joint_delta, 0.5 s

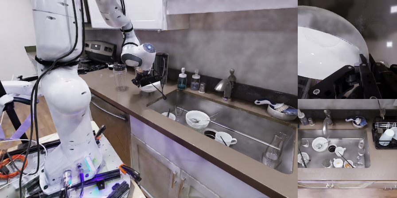R joints 3 10 27 -137 69 159 -119, 474 314 88, 15 56 -81, -99 10 -11, 6. Camera -31 -491 469, 53 72 -46, 80 -60 -1

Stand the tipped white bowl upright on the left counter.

R509603513580538548462494
